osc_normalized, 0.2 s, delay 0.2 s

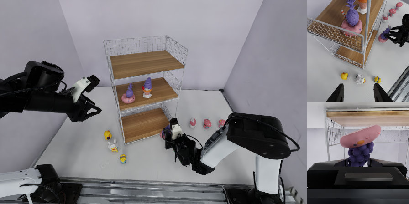R 274 -61 104, 92 34 -17, -35 94 1, 34. L 193 229 321, 56 -50 -66, -69 -72 -4, 41. Camera -162 16 672, 75 0 -66, 3 -100 2

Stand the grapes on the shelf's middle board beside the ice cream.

[-0.061, -0.026, 0.269, 0.022, -0.064, -0.060, 1.00, 0.000, 0.000, 0.000, 0.000, 0.000, 0.000, 0.14]
